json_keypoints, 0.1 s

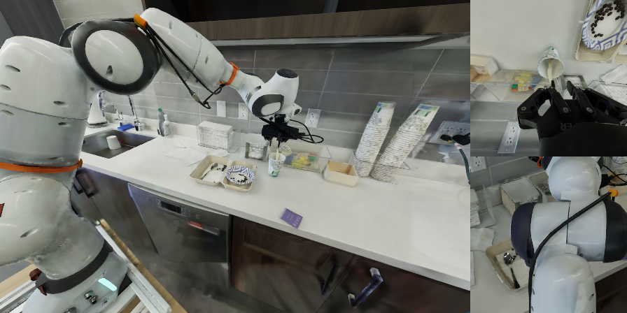R 724 -258 188, 42 12 -90, -30 95 -1, 36. Camera 35 -461 492, 74 47 -49, 55 -84 3
{"arm": {"points": [674.4, -272.8, 295.7, 732.9, -285.2, 187.9, 715.8, -231.8, 187.1]}}

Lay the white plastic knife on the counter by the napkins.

{"arm": {"points": [691.0, -284.6, 298.0, 752.3, -292.5, 191.3, 733.7, -239.5, 191.5]}}
